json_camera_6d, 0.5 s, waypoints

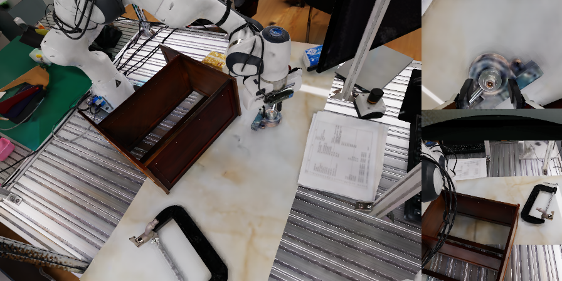R 220 -108 916, 18 51 84, -92 39 -3, 54. Camera 795, -19 -52 -84
{"arm": {"position": [0.220, -0.108, 0.916], "rotation": [0.342, 0.772, -0.536, -0.922, 0.385, -0.033], "gripper": 0.054}}

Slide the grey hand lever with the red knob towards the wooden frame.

{"arm": {"position": [0.225, -0.101, 0.920], "rotation": [0.338, 0.769, -0.542, -0.923, 0.383, -0.032], "gripper": 0.053}}
